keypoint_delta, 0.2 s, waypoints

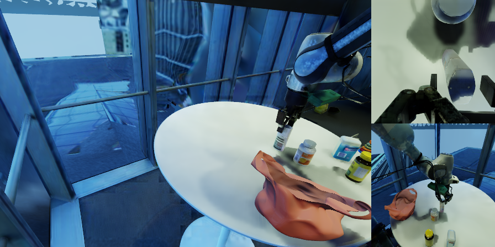R 421 356 620, 0 100 -1, -86 0 -51, 59. Camera 459, 3 50 87, 100 -6 0

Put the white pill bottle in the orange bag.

R506438490511500508489500493
